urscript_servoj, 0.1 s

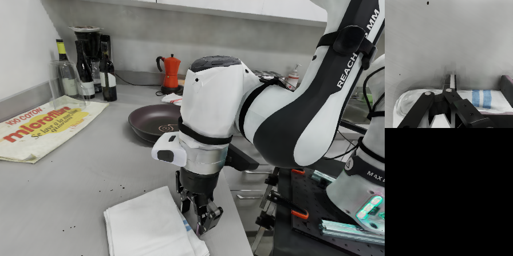R joints 27 18 7 -145 -9 163 -16, 371 270 432, 0 0 -100, -86 52 0, 59. Camera 281 536 805, 35 -82 -45, -90 -43 9
servoj([0.4727, 0.3106, 0.1258, -2.5274, -0.1642, 2.8415, -0.2723])
rq_move(84)

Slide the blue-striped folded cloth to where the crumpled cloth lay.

servoj([0.4737, 0.3030, 0.1202, -2.5317, -0.1677, 2.8400, -0.2741])
rq_move(87)
